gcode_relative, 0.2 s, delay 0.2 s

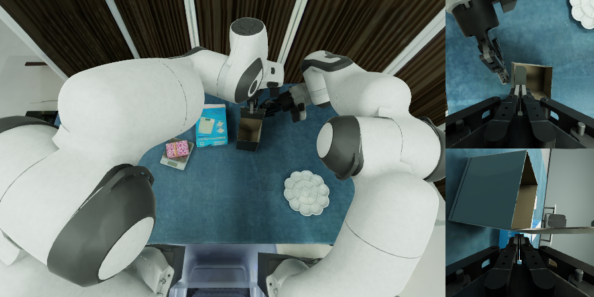R 589 -94 98, -29 89 -36, -15 33 93, 1. L 544 -77 216, 3 -17 -99, -100 3 -3, 1. Camera 115 0 870, 38 3 -92, 7 -100 0

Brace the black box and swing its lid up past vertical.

T1 G91 G1 X-2.5 Y0.0 Z-1.2 A0.0 B0.0 C0.0 S0.0
T2 G91 G1 X9.3 Y0.2 Z0.3 A-0.2 B0.0 C0.0 S0.1
